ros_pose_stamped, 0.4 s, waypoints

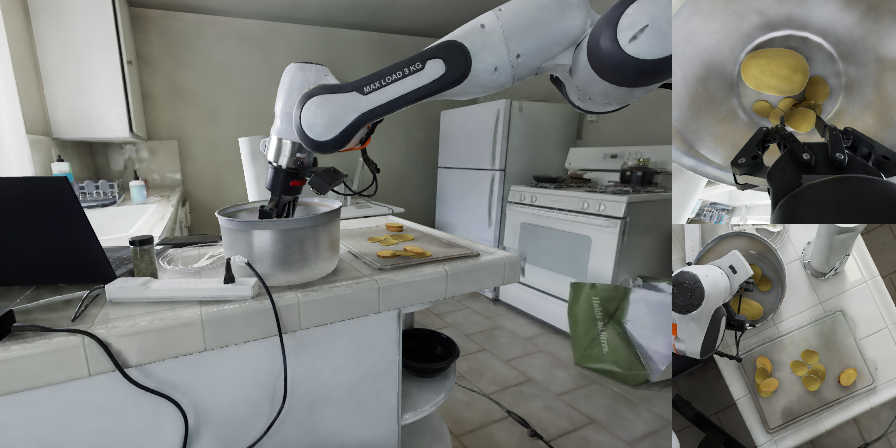R 787 283 61, 27 10 -96, -48 88 -5, 57. Camera 219 692 243, 67 -71 -21, -73 -68 -3
pose: {position: {x: 0.7867, y: 0.2833, z: 0.0606}, orientation: {x: -0.247, y: 0.958, z: 0.012, w: 0.145}}
gripper: {position: 0.0568}

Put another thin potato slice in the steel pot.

pose: {position: {x: 0.7990, y: 0.2893, z: 0.0521}, orientation: {x: -0.245, y: 0.958, z: 0.014, w: 0.151}}
gripper: {position: 0.0467}
